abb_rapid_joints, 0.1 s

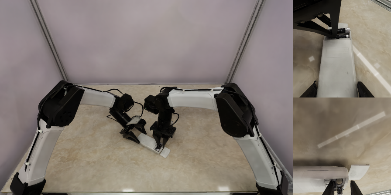R joints 49 131 105 -71 -15 76, 231 -56 32, -27 8 -96, -45 -89 6, 21. L joints -35 133 91 -44 54 86, 278 39 22, -44 -68 -59, -84 54 -1, 53. Camera -166 7 644, 77 0 -64, 0 -100 -1
T_ROB_R: MoveAbsJ [49.4,131.1,105.3,-70.9,-15.0,76.4], vmax, fine, tool0;
T_ROB_R: g_MoveTo 21.5;
T_ROB_L: MoveAbsJ [-34.9,133.1,91.1,-44.3,53.8,86.2], vmax, fine, tool0;
T_ROB_L: g_MoveTo 52.8;

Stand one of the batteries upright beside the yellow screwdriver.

T_ROB_R: MoveAbsJ [49.5,132.9,107.4,-71.9,-14.8,76.5], vmax, fine, tool0;
T_ROB_R: g_MoveTo 16.2;
T_ROB_L: MoveAbsJ [-34.8,132.4,90.2,-44.1,53.3,85.6], vmax, fine, tool0;
T_ROB_L: g_MoveTo 11.8;
